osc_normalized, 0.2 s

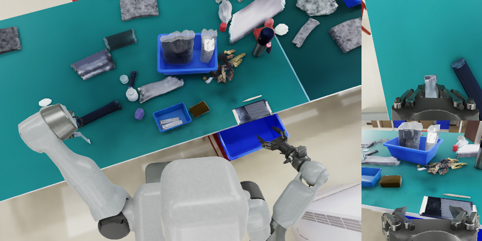R 304 -437 196, 75 35 -56, 42 -91 -1, 89. L 382 524 192, 1 26 -97, 100 -5 -1, 23. Camera 55 -4 1326, 29 -2 -96, -9 -100 -1

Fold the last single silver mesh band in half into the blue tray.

[0.000, 0.000, 0.000, 0.000, 0.000, 0.000, -1.00, 0.003, -0.002, 0.233, 0.001, -0.004, -0.002, 0.64]
